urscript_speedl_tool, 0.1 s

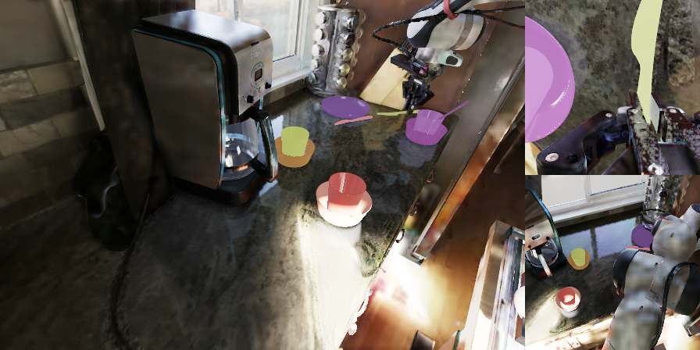R 534 392 913, -4 100 0, -22 -1 98, 15. Camera 442, 1 61 79, 100 -2 0

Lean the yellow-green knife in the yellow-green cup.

speedl(in_tool([0.000, 0.000, 0.000, 0.00, 0.00, 0.00]), a=5)
rq_move(255)
